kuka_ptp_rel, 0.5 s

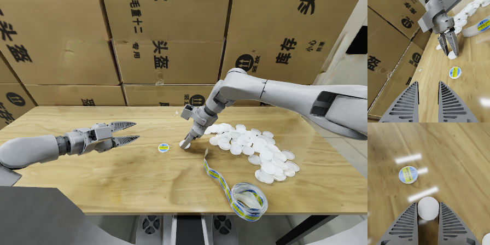R joints -18 -34 -78 -93 44 -61 29, 295 14 19, 15 40 -90, 94 -34 1, 51. L joints 119 45 -23 -121 4 -9 -39, 242 232 143, 72 -56 -41, -64 -30 -71, 48. Base. Camera -235 23 564, 79 0 -62, 0 -100 1

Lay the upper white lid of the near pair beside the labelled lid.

R: PTP_REL {A1 0.18, A2 -0.42, A3 -0.37, A4 0.32, A5 0.28, A6 0.67, A7 0.30}
R: GRIP(63.1)
L: GRIP(47.0)
